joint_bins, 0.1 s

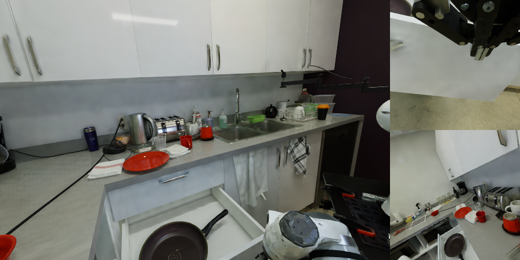R joints 95 71 -41 -124 50 157 55, 407 204 -220, 21 -45 -87, -61 -75 25, 1. Camera 371 700 380, 51 -83 -24, -86 -50 -8

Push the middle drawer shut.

124 131 130 132 128 130 128 0
